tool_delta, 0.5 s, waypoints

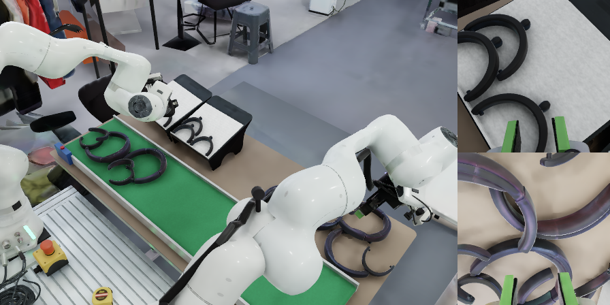R 388 921 757, -36 92 13, -69 -17 -70, 31. L -244 912 1245, 6 60 80, 96 -26 13, 25. Camera 1051, 0 67 74, 100 0 0

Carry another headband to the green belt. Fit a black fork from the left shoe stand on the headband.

R519496574502501499501 L478503534500500500500
